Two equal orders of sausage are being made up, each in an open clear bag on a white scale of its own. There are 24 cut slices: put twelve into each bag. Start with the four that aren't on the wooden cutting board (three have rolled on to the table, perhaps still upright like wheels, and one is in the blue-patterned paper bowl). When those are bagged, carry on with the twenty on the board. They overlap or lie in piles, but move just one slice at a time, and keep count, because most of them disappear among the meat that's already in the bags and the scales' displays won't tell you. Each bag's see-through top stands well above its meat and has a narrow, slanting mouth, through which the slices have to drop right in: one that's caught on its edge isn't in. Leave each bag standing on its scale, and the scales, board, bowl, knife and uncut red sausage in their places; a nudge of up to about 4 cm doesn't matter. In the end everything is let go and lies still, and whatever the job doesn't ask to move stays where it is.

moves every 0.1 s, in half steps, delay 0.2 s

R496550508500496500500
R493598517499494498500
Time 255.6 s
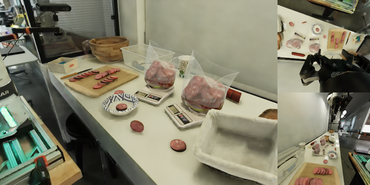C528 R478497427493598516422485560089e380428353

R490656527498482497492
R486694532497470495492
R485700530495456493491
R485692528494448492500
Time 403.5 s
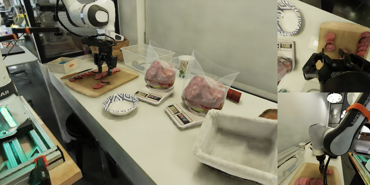C528 R451592462489598483417501555066e411442407

R502546506
R501536509
R502526510
R504520512
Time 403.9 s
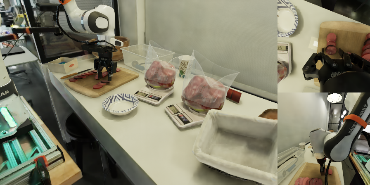C528 R451598461489598482417501555066e413444410

R504518512
R504516512
R504516512
R504516512
R501516509
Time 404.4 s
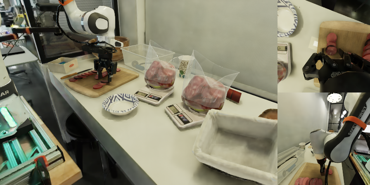C528 R451599461490598482417501555066e413445411

R500514507
R499508506
R500502503
hold
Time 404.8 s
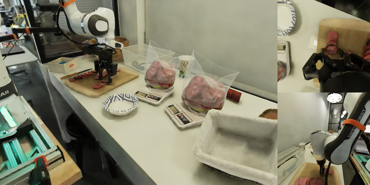C528 R451601462491598483416501555066e414446412

R502496503
R501496502
hold
hold
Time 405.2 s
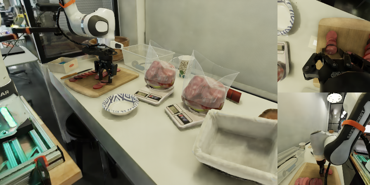C528 R451601463490598484417501556066e414446412

hold
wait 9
R499498498500500503460
R499498498500500503460
R499482498500500503460
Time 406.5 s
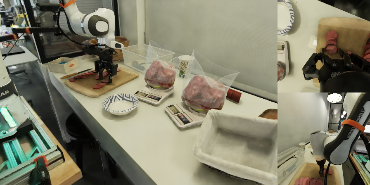C528 R451601463490598484417501555064e414446412

R501464502500500500460
R513428494500500500460
R526398484502500499460
R550392467502500499460
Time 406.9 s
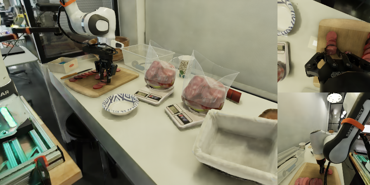C528 R451599462489598483417500555047e414445410

R570398450
R565426449
R551454454
R527480469
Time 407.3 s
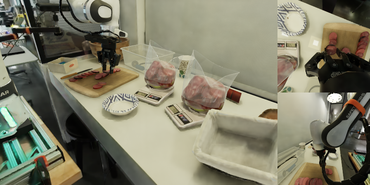C528 R458585460488598485417498556047e411439403

R511494480495498496490
R504500488495498496490
R503502490497498495490
R504502492497498495490
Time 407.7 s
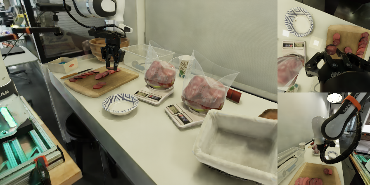C528 R462581456487598486417497556047e411437399

R504502492497498495490
R503502493
R501502494
hold
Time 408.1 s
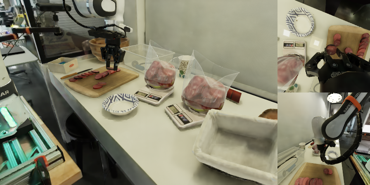C528 R463581455488598484417498555047e411437399

hold
hold
hold
hold
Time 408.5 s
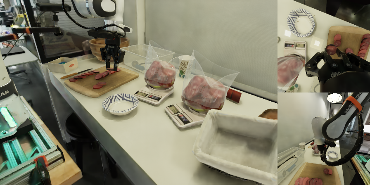C528 R462581455489598483417500555047e411437399

hold
hold
R519480450
R535462397504500499490
R556442340508500501490
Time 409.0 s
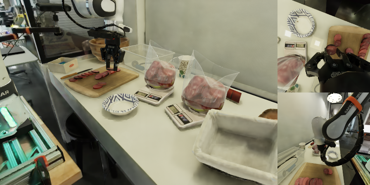C528 R463581455489598483417500556047e411437399

R568426305513500505490
R576418307519500506490
R577418321520500508490
R581420347521500509490
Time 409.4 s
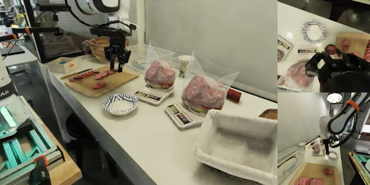C528 R472575433489598486419499558047e409433388

R586422368522500511490
R601424390525500512490
R617422403525500512490
R639422419525500512490
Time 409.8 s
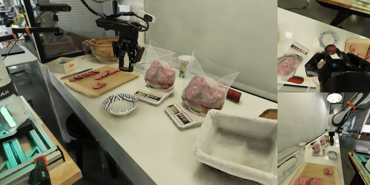C528 R486564407487599495421492560047e405429374

R655424432524500513490
R673432451521500512490
R687442466519498513490
R696450486514496512490
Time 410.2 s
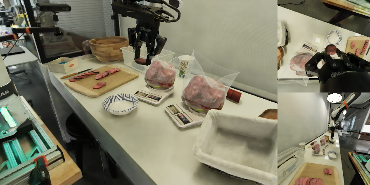C528 R503550392484598508423482562047e409430371

R703458499512494511490
R705468510507492510490
R702476516506490508490
R689502525505488507490
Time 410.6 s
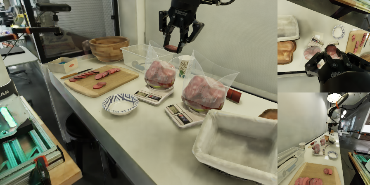C528 R527539387482597516426476563047e425438377

R682524533505488504490
R664556538506488501490
R648580543506488498490
R604598544505488497490
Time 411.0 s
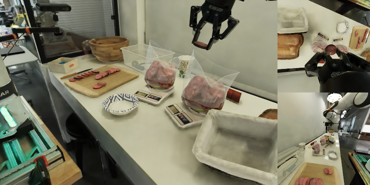C528 R546538386478596516428473564047e443452381

R556614541505490497490
R509620540507492500490
R486618539509494499490
R479590537510496500490
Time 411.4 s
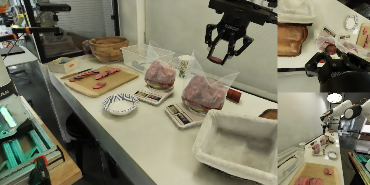C528 R561553389478597513426475562047e457471381

R477564536510494500490
R485528530512494499490
R492504523512494499490
R494496519513496501514
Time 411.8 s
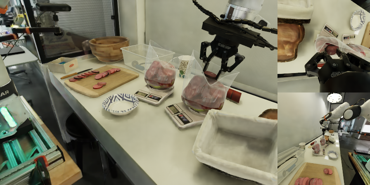C528 R559566391478597512426476562047e457472384

R494498516513496501512
R494504516513496501512
R492508516511496502505
R492510516511494502500
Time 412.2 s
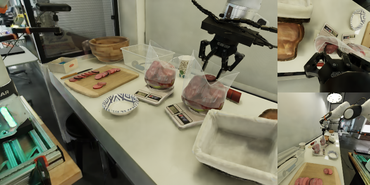C528 R559565392479597512425476562053e457472384

R494510516511494502500
R495508513511496502500
R497506510508496501500
R499504506
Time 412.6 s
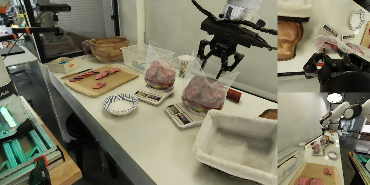C528 R559565393479597514425475561059e456471384

hold
hold
hold
hold
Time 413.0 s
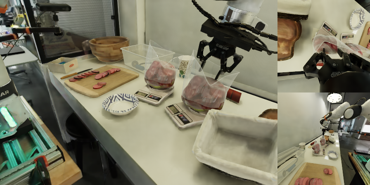C528 R558566394478596517424472559059e457471383

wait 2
R511450488
R521400478
R511362478
R498346480
R449388497494504499500
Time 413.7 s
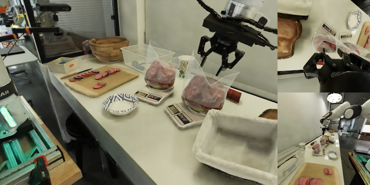C528 R559559394477596518424471558059e456471382

R433438506493504500500
R380480524491504501500
R337512537488504501500
R354520529487504499500
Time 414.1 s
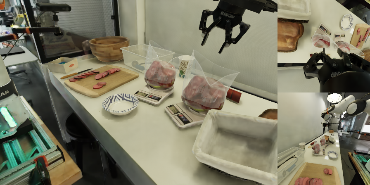C528 R556542393478595520423470556059e451462380

R320522536489504498500
R311540538488504496500
R302554542485502493500
R303568551484502492500
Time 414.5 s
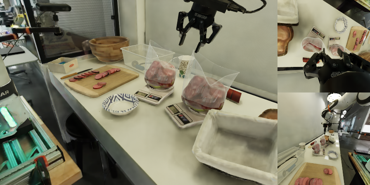C528 R537544401477596516423472557059e437448384

R309576556483500490500
R319576562482500488500
R328572565482500488500
R337566571481498487500
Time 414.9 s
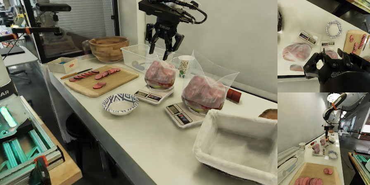C528 R512554411478597509422477557059e421436383

R348560576482498485500
R355558583482498485506
R363558587482500485506
R371558591484500487506
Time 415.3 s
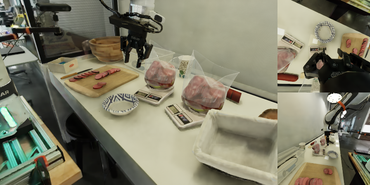C528 R487565424480598499419484557060e412432383

R377560596485500486500
R386562602486500488500
R395566608486500488500
R407572607488500489500
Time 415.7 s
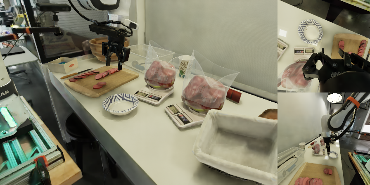C528 R465574439484598491417491556066e407432387

R418578606489500488500
R451576583493502490500
R478574562494502492500
R515550524497504492500
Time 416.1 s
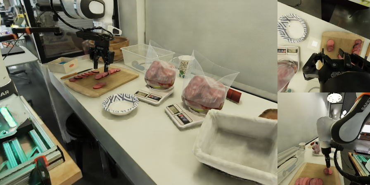C528 R447583455486598486416496554066e406435396

R538526498498504494500
R539508492498504494500
R534500493500504493500
R526498499501500494500
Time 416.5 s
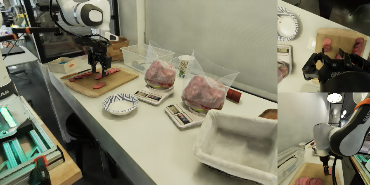C528 R445590459487598484416498555066e408438403

R520500501
R518500502
R517500500
R517500500
R512500499
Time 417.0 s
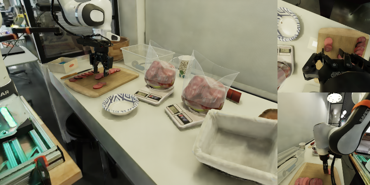C528 R447590458487598484417498555066e409439403

R507502500
hold
hold
hold
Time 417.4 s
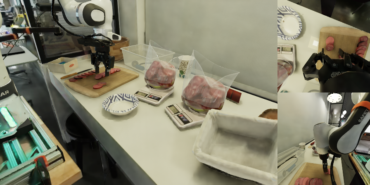C528 R449590458489598484416499555066e409439403

hold
R496518498
R493536497
R492550496
R489556495
R489550495
R490542500
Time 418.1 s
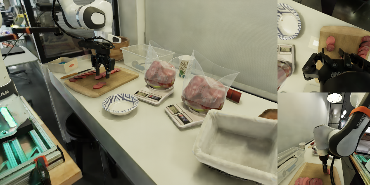C528 R449592458490598484416500555066e410440405

R490528502
R490518507
R491508509
R491502509
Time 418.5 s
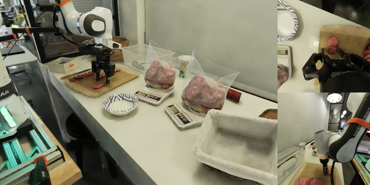C528 R449600457490598483416501555066e412443409

R491500509
R491500509
R492500506
R493500505
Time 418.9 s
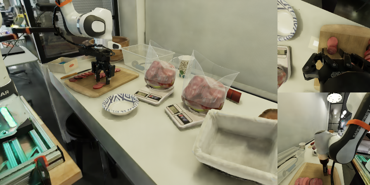C528 R449600457490598484416501554066e412444410

R497502502
hold
hold
hold
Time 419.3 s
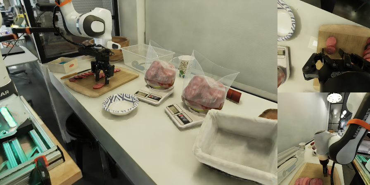C528 R448600458490598484417500555066e412444410

hold
R502500499500500500460
R502500499500500500460
R502482499500500500460
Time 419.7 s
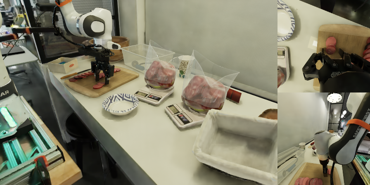C528 R448601458489598484417500556065e412444410

R500466500500500500460
R513430491500500500460
R522394479498500501461
R546382461497500500461
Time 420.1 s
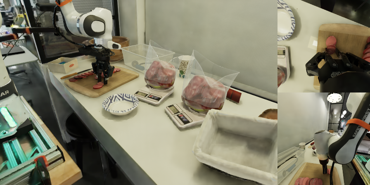C528 R448600458490598485417500556040e412443409

R564384445497498500461
R559410441
R547436445496496501490
R523462459496494501490
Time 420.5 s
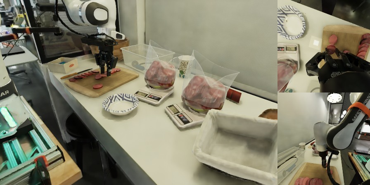C528 R455587456489598486418499557040e410438402

R505478472494494502490
R495486479494494502490
R495488482493494500490
R496488483494494499490
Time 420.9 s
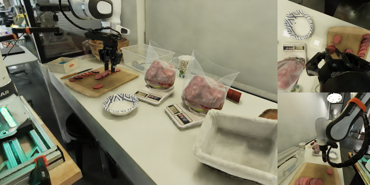C528 R460582453489598487418499558040e409436397

R496486483494494499490
R495486486
R496488491
R497492492
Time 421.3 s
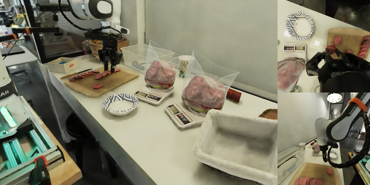C528 R460582452489598484417500556040e409436397

R497496495
R497500495
R497502495
R498504497
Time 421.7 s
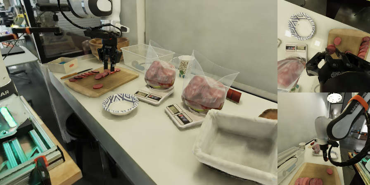C528 R460580451490598484417500555040e408435396

hold
hold
hold
R502500503
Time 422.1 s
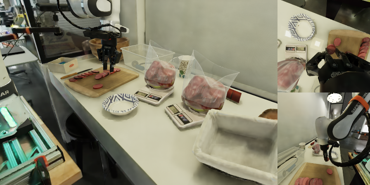C528 R459580450489598483417500555040e408435396

R502500503
R502500503
R502500503
R502502503
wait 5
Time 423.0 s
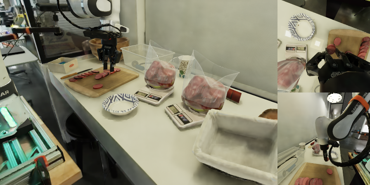C528 R460580450490598484417501556040e408435396

hold
R521486446501500502490
R542472392
R567452335508502504490
R582434300513502505490
R589426303520502508490
R587422321523502508490
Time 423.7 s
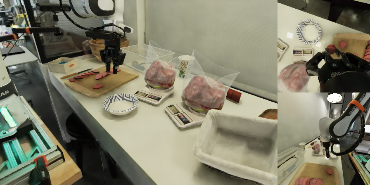C528 R467578436489598484418500558040e408433390

R591424348526500509490
R595428372525502512490
R611430394526502513490
R632430409526502513490
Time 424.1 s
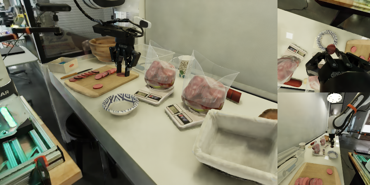C528 R483569408487599494421494560040e406429375

R655432428526502513490
R673438439524500513490
R688448461521498512490
R698454478518498512490
